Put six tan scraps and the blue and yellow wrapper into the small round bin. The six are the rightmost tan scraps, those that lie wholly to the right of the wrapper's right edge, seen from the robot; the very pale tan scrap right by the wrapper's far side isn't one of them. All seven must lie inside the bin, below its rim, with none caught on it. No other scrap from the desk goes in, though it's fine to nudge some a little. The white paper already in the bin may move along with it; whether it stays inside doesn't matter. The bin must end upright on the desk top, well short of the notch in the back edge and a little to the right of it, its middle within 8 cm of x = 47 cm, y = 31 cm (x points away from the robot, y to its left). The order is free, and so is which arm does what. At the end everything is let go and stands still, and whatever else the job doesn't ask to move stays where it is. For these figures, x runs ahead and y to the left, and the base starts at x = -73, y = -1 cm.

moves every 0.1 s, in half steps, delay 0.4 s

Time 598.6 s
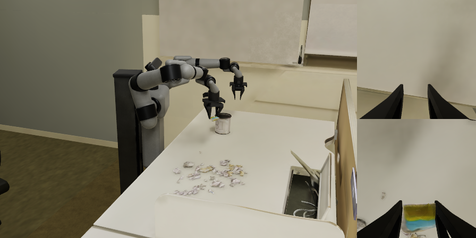C520 R549672728501600500596500529037e499598661 L592677820500600499401500512028e500627830

R533516607498494502500
R515520559e536532548 Le500500500
R496514519e527528507 Le500500500
hold
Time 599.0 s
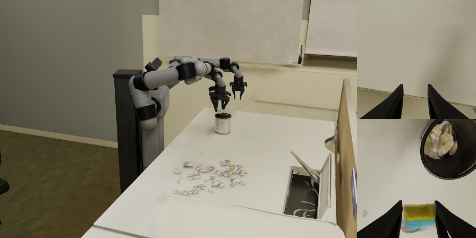C520 R558670749500600500594500533037e512600677 L592677820500600499401500512028e500627830

R502500496
R502500496
R502498496
R502500496
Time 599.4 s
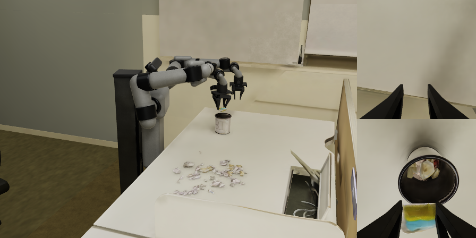C520 R561673761500600500593500536037e519605688 L591677820500600499401500511028e500627830

R502500496
R502498496
hold
hold
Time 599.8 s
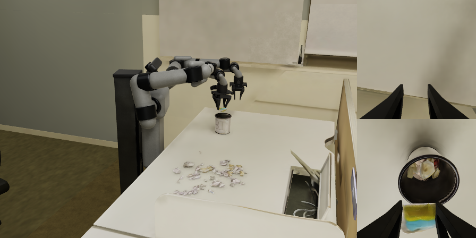C520 R561673761499600500593501536037e519606688 L591677820500600499401500511028e500627830

hold
hold
R503506510500494500500
R506512517500488500500
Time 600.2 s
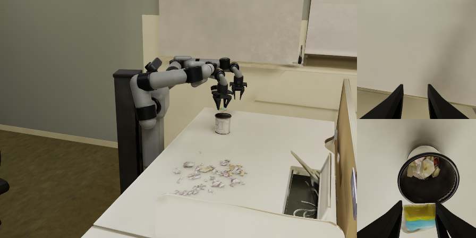C520 R561673760499600500594501535037e519606688 L591677820500600499401500511028e500627830

R507520525500484500500
R505524530500484502500
R503532522500488502500
R499536512500494500500
R499540506
R501540506
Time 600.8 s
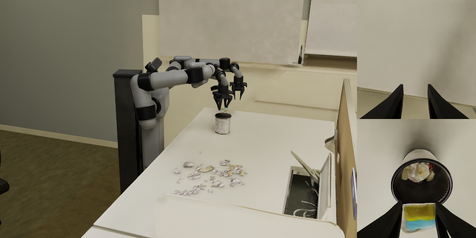C520 R563675764500600500590500543037e521608689 L591677820500600499401500511028e500627830

R500540504
R500538502
R500528504
R500518504
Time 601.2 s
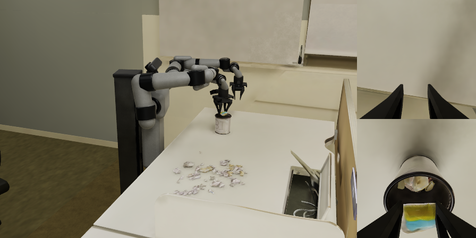C520 R563681765499600500589501545037e523611690 L591677820500600499401500511028e500627830

R500510504
R502506502
R502504502
R502502504
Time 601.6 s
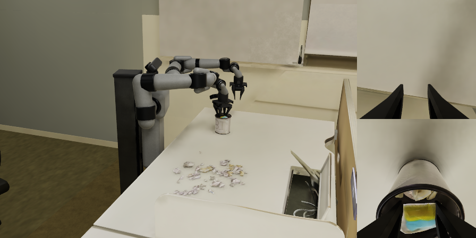C520 R563687765499600500589501545037e524614690 L591677820500600499401500511028e500627830

R502502504
hold
hold
hold
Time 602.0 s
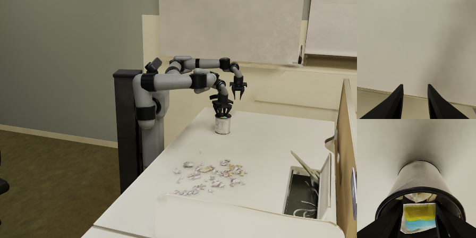C520 R563688765499600500589501545037e525614691 L591677820500600499401500511028e500627830

hold
hold
R500500500500498500514
R500500500500498500507
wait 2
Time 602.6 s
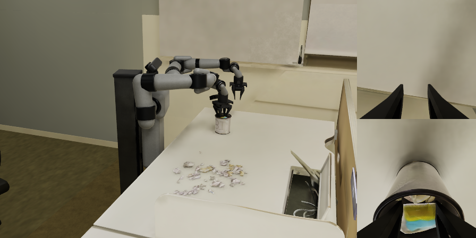C520 R563688766500600500589500546037e525614691 L591677820500600499401500511028e500627830

hold
hold
hold
R500476498
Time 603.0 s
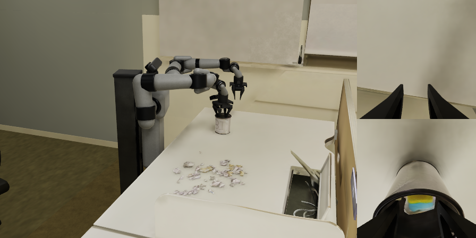C520 R563688765500600500589500546044e525614691 L591677820500600499401500511028e500627830

R500454498
R497420476
R496400450
R492428400
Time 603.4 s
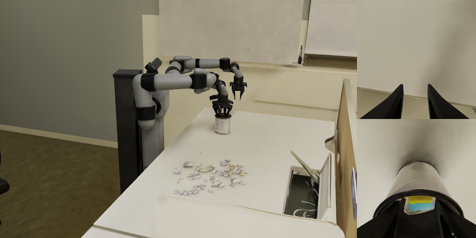C520 R563688766500600500589500546044e524613690 L591677820500600499401500511028e500627830

R491462368
R488488350498506502500 L488498483
R490492350498506502500 L478498466496500500500
R487492357 L456498435492500501500
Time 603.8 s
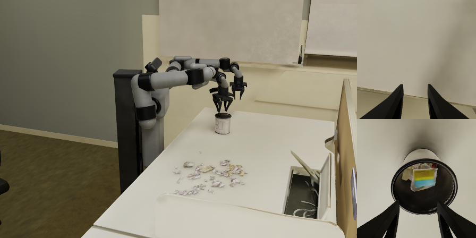C520 R562673757501600501588499548044e518607681 L591677820500600499401500511028e499626830

R487490355 L440496416492496501500
R486492351 L430488402492498499500
R487492353 L430486404490498497500
R486492361e407512432 L428488402490498499500
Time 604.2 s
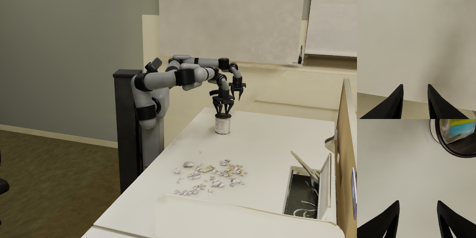C520 R560672732500600500588500547044e508603663 L588677814499600497401500511028e497624830

R484492367e413514444 L428490398490498499500
R485498391 L434490401490498499500
R489496409 L439490411492498499500
R491500437 L451492427494500499500
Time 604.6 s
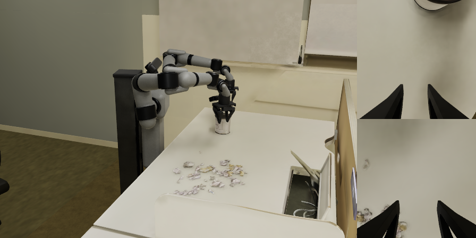C520 R557671700500600500588500547044e489603645 L572677791498599488400499509028e489615829

R493500455 L460494436494500499500
R493498475 L475496457494500499500
R495498489 L486490463496502496500
R496498496 L498488482
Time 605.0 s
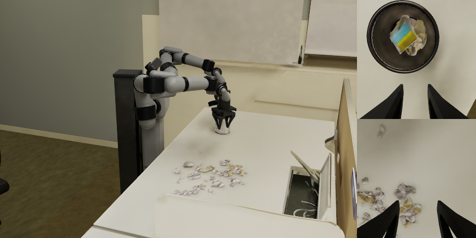C520 R556671684500600500588499547044e477605639 L560676775498598483400499508028e485612827

R496498496 L501494492
R496500496 L504496498
R496498496 L502498498
R498498498 L502498496
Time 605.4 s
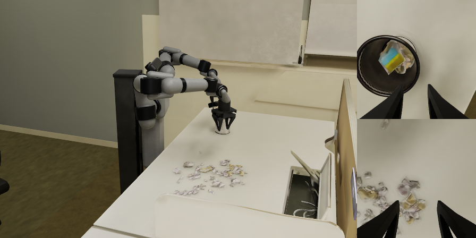C520 R555671680500600500589499546044e475606638 L554676767498598479400499507028e484612827

L502498498
L502498498
hold
hold
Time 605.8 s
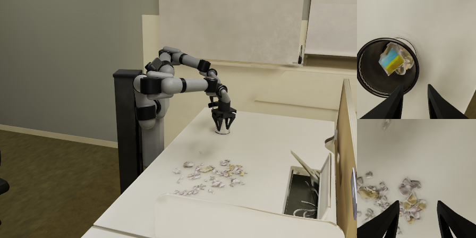C520 R555671680500600500589500546044e475606638 L554675767498598479400499507028e484612827

L497520494
L495542489
L494550485
L501542488
L501526494
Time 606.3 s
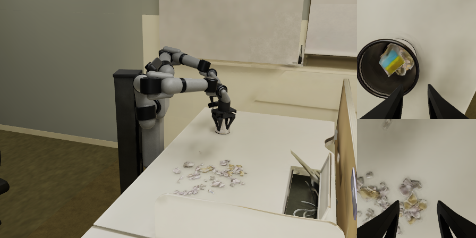C520 R555671680500600500589500546044e475606638 L554676766498598479400500507028e484612827

L500522496
L500520498
L498516498500500502495
L498506500500500502495e497494494
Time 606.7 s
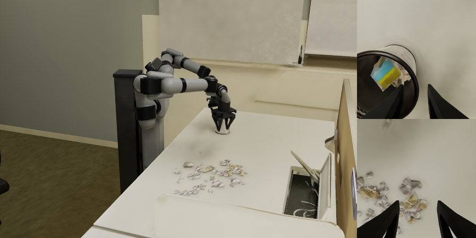C520 R555671680500600500589500546044e475606638 L554685764499598479400500508028e487615827

L500502500500500500494e495492495
L510488499500502496494
L510488499500502496494
L500498500500500500494
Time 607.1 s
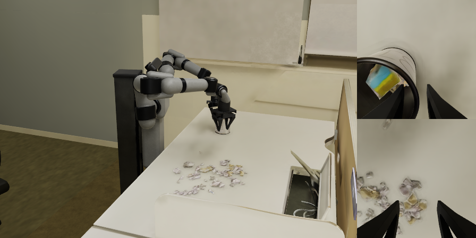C520 R555671680500600500589500546044e475606638 L552690763496598479400498508023e489616827

L496502500500500500494
L498500502500500500495
L500498502500500500495
L500498500500500500495
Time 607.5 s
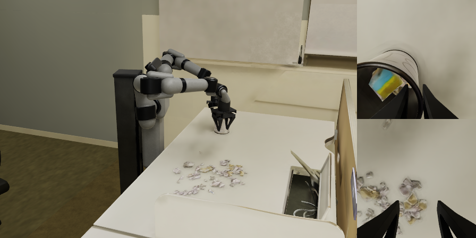C520 R555671680500600500589500546044e475606638 L554688763499598479400500508014e489615827

L500498500500500500495
hold
hold
hold
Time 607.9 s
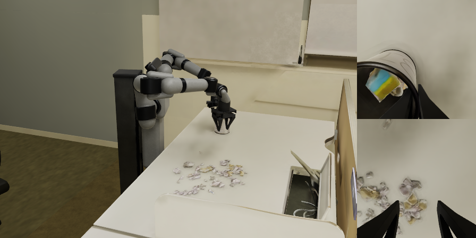C520 R555671680500600500589500546044e475606638 L553688763498598479400500509005e488615827

L500490500500500500507
L500482500
L500468500
L500458502
L504470504
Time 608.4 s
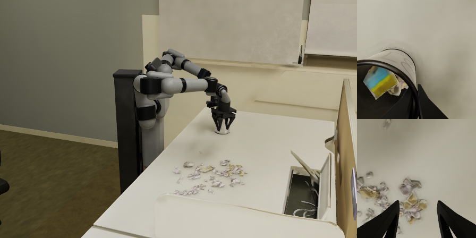C520 R555671680500600500589500546044e475606638 L553688763498598479400500509005e488615827

L502488504
hold
hold
hold
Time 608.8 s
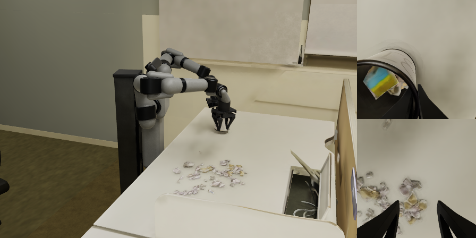C520 R555671680500600500589500546044e475606638 L553683763498598479400500509005e487614826

L514498496500496502500
L529498491
L555498475500492500500
L569500468500490500500
L590498459500488498500e595524469
L597498454498488500500e600526458
